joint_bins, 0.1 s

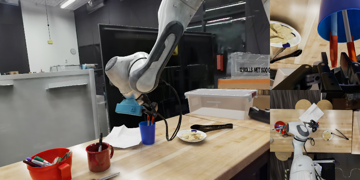R joints 6 15 3 -121 -55 120 127, 573 -58 135, 9 -68 -73, 99 13 0, 27. Camera -32 532 350, 77 -63 -11, -64 -77 -7

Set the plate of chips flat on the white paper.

128 127 128 128 129 127 127 76
